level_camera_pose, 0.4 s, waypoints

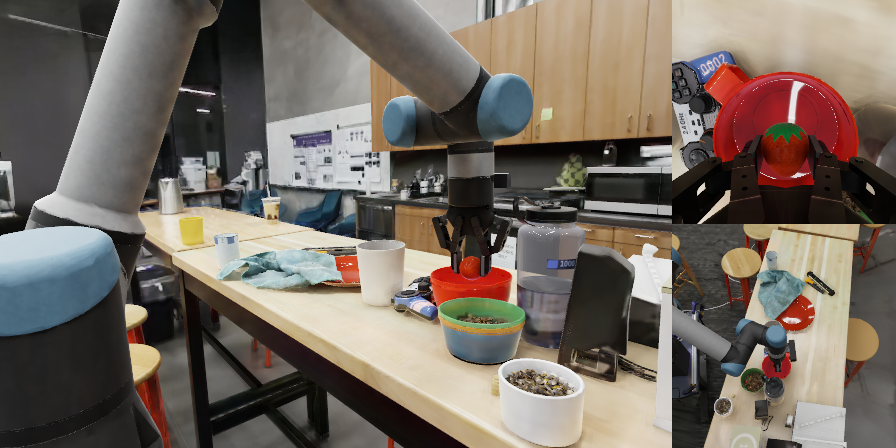R 229 193 702, 0 100 0, 79 0 -62, 38. Camera 291, -1 15 99, 100 5 0
R557548425500600500579500438038

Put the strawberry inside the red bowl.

R557557425500600500579500439000
